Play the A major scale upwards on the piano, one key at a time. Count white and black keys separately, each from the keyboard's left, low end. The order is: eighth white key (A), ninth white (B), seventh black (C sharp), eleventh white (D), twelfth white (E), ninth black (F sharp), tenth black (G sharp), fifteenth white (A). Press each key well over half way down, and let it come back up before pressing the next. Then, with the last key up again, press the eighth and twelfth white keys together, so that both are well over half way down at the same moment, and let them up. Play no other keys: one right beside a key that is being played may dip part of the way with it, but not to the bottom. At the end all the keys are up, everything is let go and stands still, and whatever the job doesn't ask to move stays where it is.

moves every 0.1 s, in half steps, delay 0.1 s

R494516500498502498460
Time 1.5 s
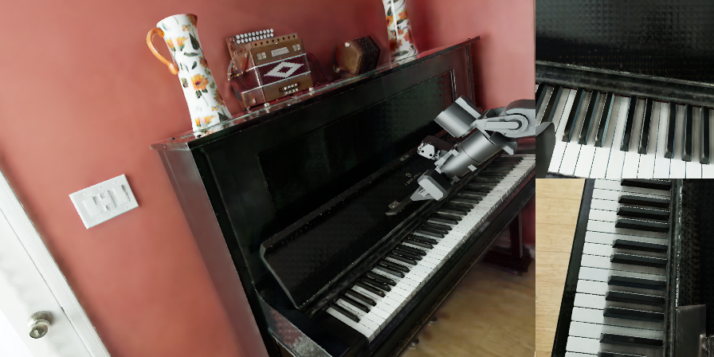C517 R573586422446564555571499570086

R486534499496502496460
R468578498489506491460
R456610496485508487460
R450628497481510485472
R450626495483510487487
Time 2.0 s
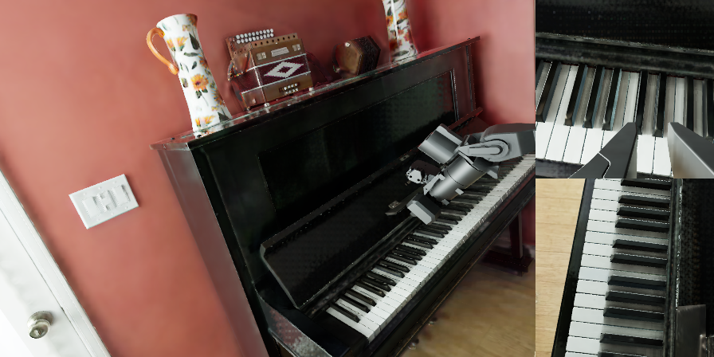C517 R566603421453572552574499568007

R448626495483508487500
R448626495483508485500
R450620497483510487500
R454614496485510487500
R462594496487506489500
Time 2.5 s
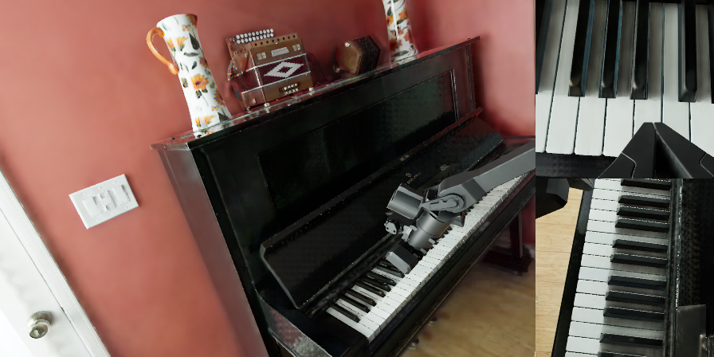C517 R554635419467584543579499562000

R468576498489504491500
R478548499494504494500
R486530501
R494512500
R498506500
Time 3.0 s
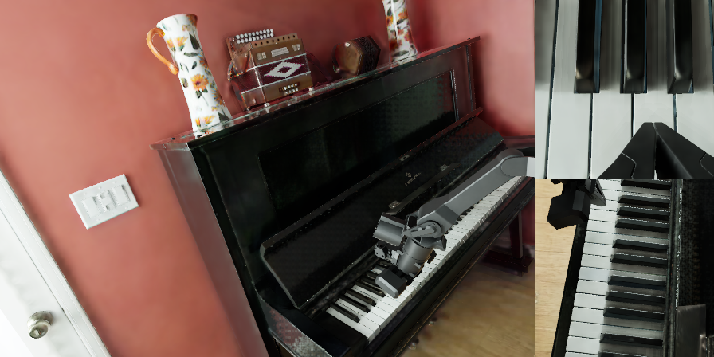C517 R548649418473588539581498559000

hold
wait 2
R502516504
R507530510
R504538508
R500538502
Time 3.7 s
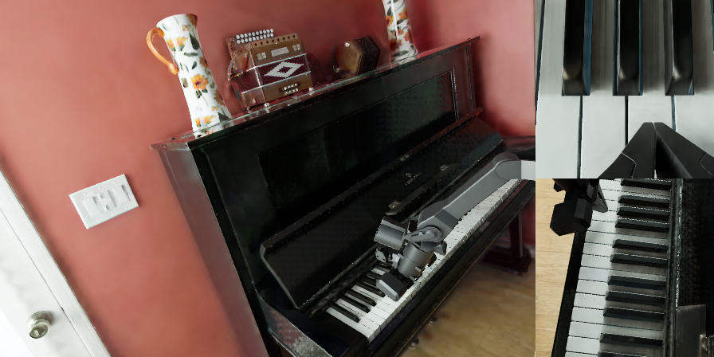C517 R549654420474588540581498558000

R500526500
R500514500
R500508500
R498506500
R500506500
